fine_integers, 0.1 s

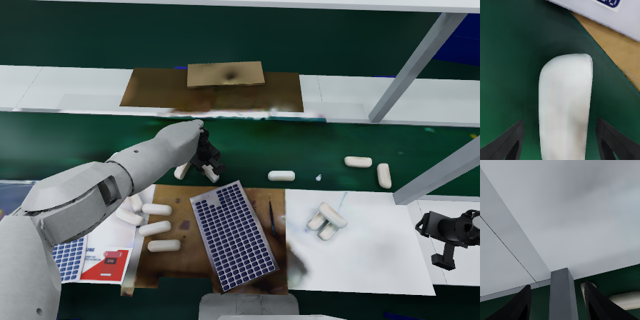R 343 -521 144, 23 -9 -97, 38 92 1, 45. L 618 176 27, -10 -9 -99, -68 73 0, 60. Base. Head 0 60. Camera 163 60 874, 50 -1 -86, 0 -100 1
34305,-52112,14365,5664,28391,-616,4515,61793,17631,2684,10999,-28046,756,6031,0,0,0,0,10544

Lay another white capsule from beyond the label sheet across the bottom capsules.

34298,-52127,14379,5657,28400,-618,4467,61815,17794,2096,11033,-28047,737,5892,0,0,3,0,10547
